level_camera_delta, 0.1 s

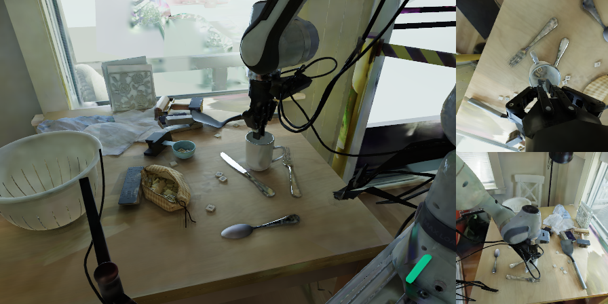R 89 451 795, -1 100 -1, -66 -1 -75, 17. Camera 558, 0 54 84, 100 0 0

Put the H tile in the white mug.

R504517492501501499483
